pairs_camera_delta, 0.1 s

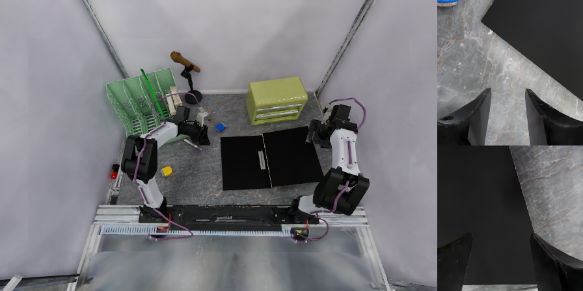R 442 -14 910, 12 3 99, 95 28 -12, 66. L -60 -25 1019, 76 15 64, 52 46 -72, 37. Camera 948, -3 -49 -87

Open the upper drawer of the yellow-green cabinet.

R: position x=-34 y=-71 z=+21 rotation rx=+18.0 ry=-4.6 rz=+14.8 grip=+4 | L: position x=-32 y=+10 z=+14 rotation rx=+9.9 ry=-6.0 rz=+20.9 grip=+1
